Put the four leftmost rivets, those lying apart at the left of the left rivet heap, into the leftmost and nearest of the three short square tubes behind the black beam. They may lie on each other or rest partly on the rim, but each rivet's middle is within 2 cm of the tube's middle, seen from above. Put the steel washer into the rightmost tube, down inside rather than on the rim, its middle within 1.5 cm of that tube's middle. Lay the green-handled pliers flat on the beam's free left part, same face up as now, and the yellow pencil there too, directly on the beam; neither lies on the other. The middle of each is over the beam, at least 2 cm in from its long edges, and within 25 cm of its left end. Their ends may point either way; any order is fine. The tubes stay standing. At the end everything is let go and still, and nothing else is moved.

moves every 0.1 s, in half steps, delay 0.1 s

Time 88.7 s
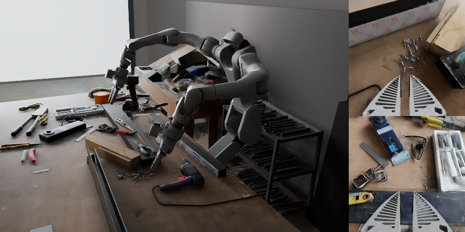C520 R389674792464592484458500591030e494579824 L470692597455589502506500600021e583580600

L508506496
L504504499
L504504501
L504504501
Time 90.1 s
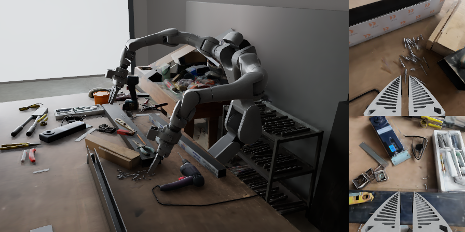C520 R389674792464592484458500591030e494579824 L466697596455589505512500599016e577582601

L466522507502508501500
L479520505
L493520502
L499516502
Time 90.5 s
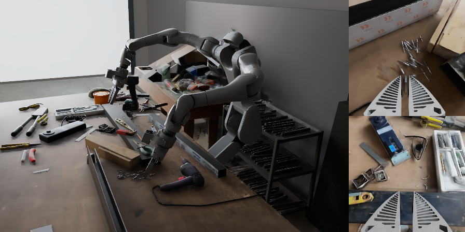C520 R389674792464592484458500591030e494579824 L461701597455589507515500599016e572584602

L499512502
L500508500
L501508498
L501506498
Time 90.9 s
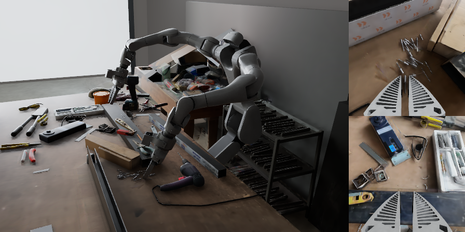C520 R389674792464592484458500591030e494579824 L461702597455589507515500599016e571584602

hold
L500502500498500499495
L500502500498500499495
L500502500500500500495
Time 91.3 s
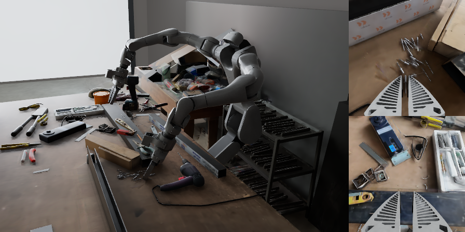C520 R389674792464592484458500591030e494579824 L461703597455589507515500599011e571585602

L502500501500500500495
L502500501500500500495
L502500501500500500495
L501500498500500500495
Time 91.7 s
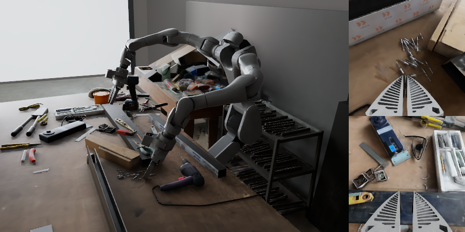C520 R389674792464592484458500591030e494579824 L461703597455589507515500599006e571584602

L500500500500500500495
L500482500500500500506
L500466500
L498438499
L496418501
L493418502
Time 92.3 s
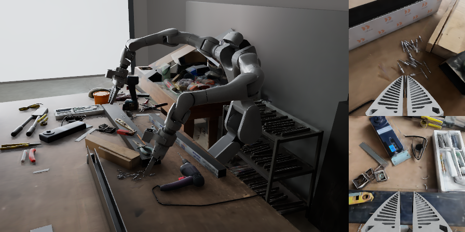C520 R389674792464592484458500591030e494579824 L462694597456589507515500599006e573582601

L493428502e513484498
L497456503e509496499
L506494502
L506504502
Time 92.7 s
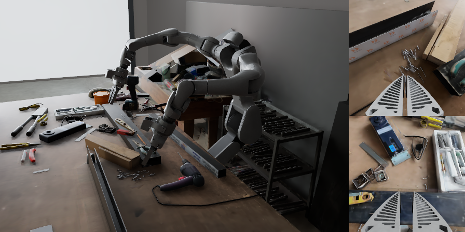C520 R389674792464592484458500591030e494579824 L461685597455589507515500599006e575579601

hold
hold
L489494524
L479490546501500503500
L471490564503500503500
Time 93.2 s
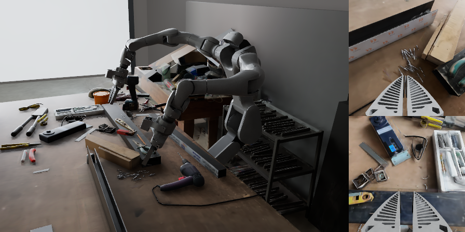C520 R389674792464592484458500591030e494579824 L459683602454589507515500599006e573579601

L469492568503500503500
L470492566503502503500
L472494566503502503500
L469494568505500504500
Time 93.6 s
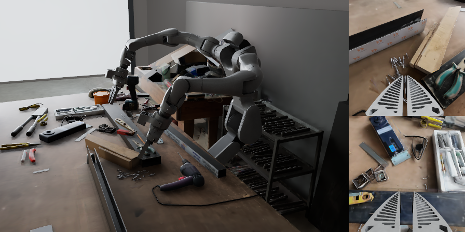C520 R389674792464592484458500591030e494579824 L453682613452587509515498599006e570580602

L469494569504500506500
L467494569502500505500
L466496571503500503500
L465494568502500505500
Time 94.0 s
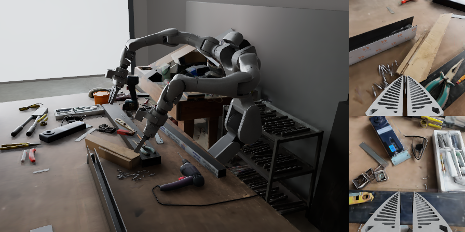C520 R389674792464592484458500591030e494579824 L448681626450586510514496599006e566582603

L465496568504500506500
L465498573504500506500
L466498571
L468498571505500504500
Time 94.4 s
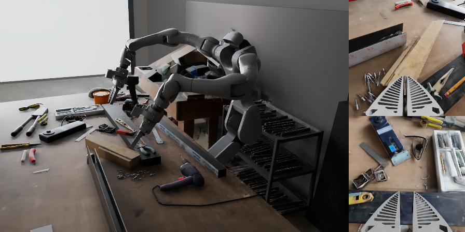C520 R389674792464592484458500591030e494579824 L441681639447584511514495599006e560585606

L465498573505500504500e469530516
L465500566504500506500e470532517
L476514572
L472508573503498503500
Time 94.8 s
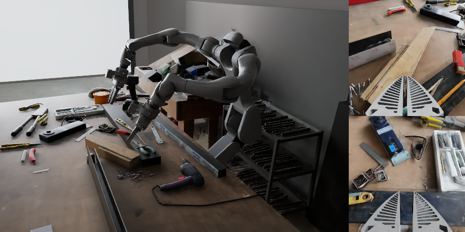C520 R389674792464592484458500591030e494579824 L435681652445582514514493599006e554589609

L469500569505498504500
L469502569505500504500
L467502569505500504500
L469502569
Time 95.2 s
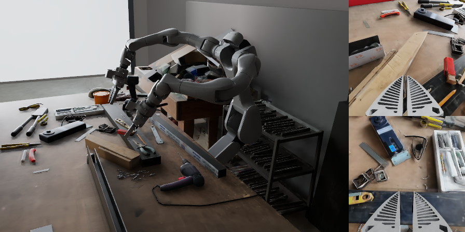C520 R389674792464592484458500591030e494579824 L428680665442580515514491599006e548593613

L470502570503498503500e466530530
L468502571504498506500e467534533
L472508571
L470506566503500503500
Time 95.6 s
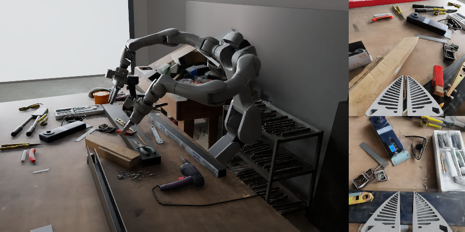C520 R389674792464592484458500591030e494579824 L422681680440578517514489598006e540597620

L467500569503500503500
L468500565503498503500
L467500567502498505500e470522542
L465500566502500505500e471524545
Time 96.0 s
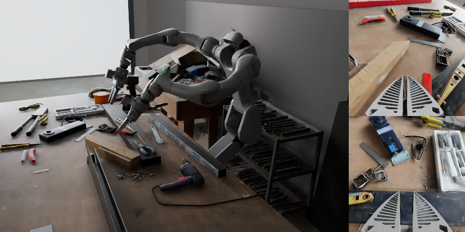C520 R389674792464592484458500591030e494579824 L415681693437576518513488598006e534600628

L471504568505500504500
L470502570
L468500571505498504500
L467498569504498506500
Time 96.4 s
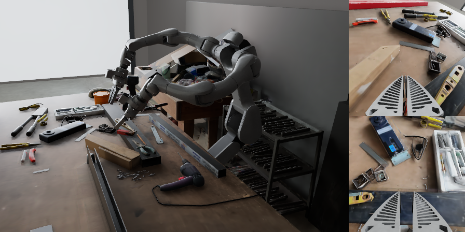C520 R389674792464592484458500591030e494579824 L410682705436574520513486598006e529602636

L467500567502498505500
L469504569503500503500
L469500569505500504500
L467500569504500506500
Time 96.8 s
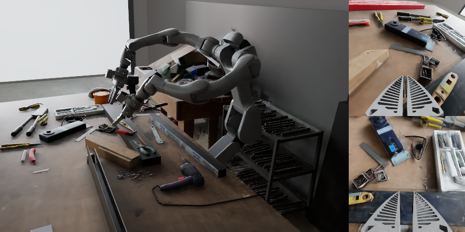C520 R389674792464592484458500591030e494579824 L404683717434572521513484598006e524603647

L466508571502500505500
L469510568502500505500e484508569
L470514566504500506500e489510571
L477530568506500502500
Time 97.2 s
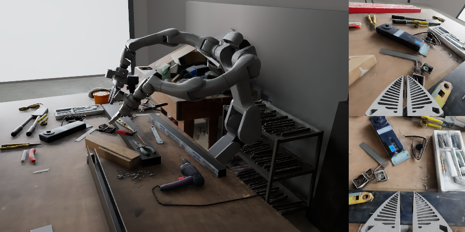C520 R389674792464592484458500591030e494579824 L397685729431569522513483598006e521603660

L481528559503500503500
L486512540
L488514528
L487520523501498503500
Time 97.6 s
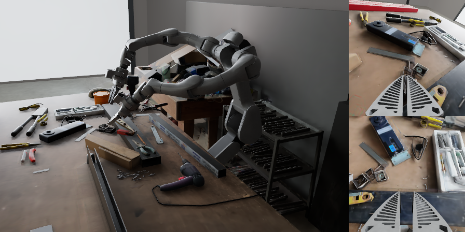C520 R389674792464592484458500591030e494579824 L395691737431568523514482597006e519603671

L488516521
L493512519
L496512511
L498512506
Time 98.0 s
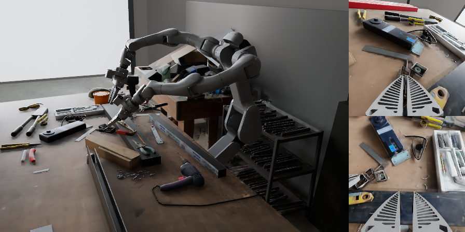C520 R389674792464592484458500591030e494579824 L393694741430568522513481597006e520603678

L497510501
L497510501
L497510501
L499510502
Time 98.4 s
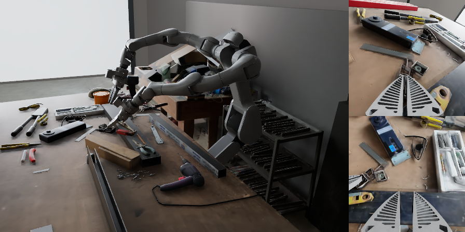C520 R389674792464592484458500591030e494579824 L393696741430568522513481597006e520603681

L499510502
L497506501
hold
hold
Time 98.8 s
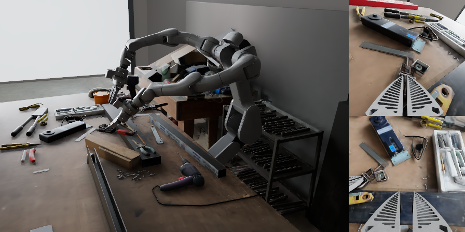C520 R389674792464592484458500591030e494579824 L393698741430568522513481597006e520603683

L497496501
L498496499
L498496499
L498500495
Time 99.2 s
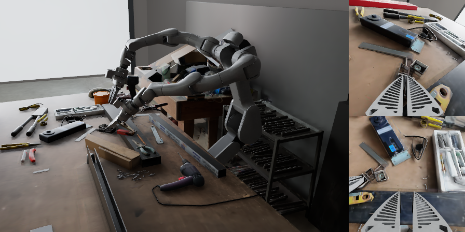C520 R389674792464592484458500591030e494579824 L393698741430567523514481597006e520603683

hold
hold
hold
hold
L499498502502500501514
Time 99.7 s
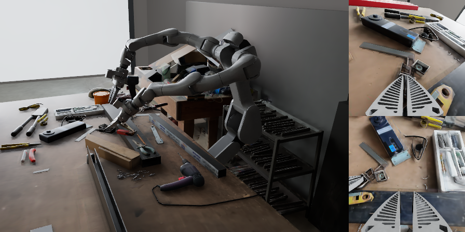C520 R389674792464592484458500591030e494579824 L393698741430567522513481597006e520603683

L499498502502500501507
hold
hold
hold
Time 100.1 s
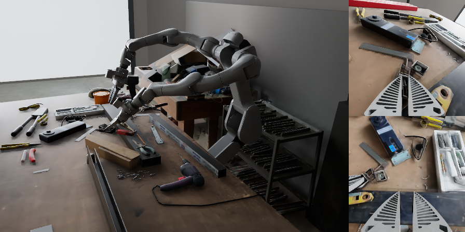C520 R389674792464592484458500591030e494579824 L393697741429567523513481597013e520603683

hold
hold
L503474499
L503448499
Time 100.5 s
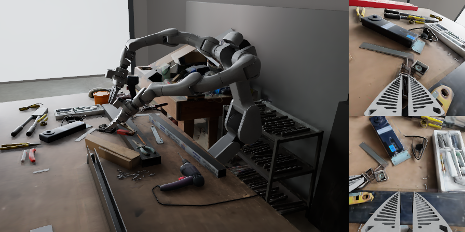C520 R389674792464592484458500591030e494579824 L393694741429567523513480597013e520603676

L517440466499498497500
L528436434498494495500
L531458420496494494500
L533480427496496494500
